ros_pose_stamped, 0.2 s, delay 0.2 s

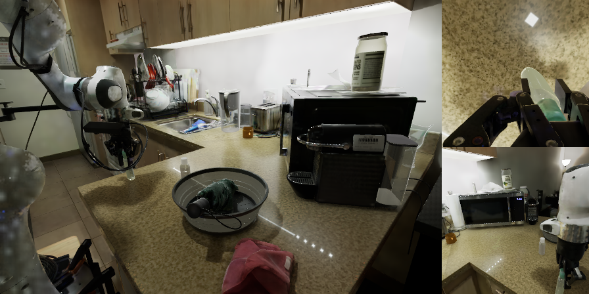R 350 327 71, -1 1 -100, -59 81 1, 35. Camera 98 -512 400, 62 71 -33, 74 -67 -4
pose: {position: {x: 0.3502, y: 0.3267, z: 0.0711}, orientation: {x: 0.308, y: -0.951, z: -0.006, w: 0.001}}
gripper: {position: 0.0348}

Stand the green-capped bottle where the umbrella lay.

pose: {position: {x: 0.3457, y: 0.3230, z: 0.0711}, orientation: {x: 0.304, y: -0.953, z: 0.001, w: -0.001}}
gripper: {position: 0.0000}
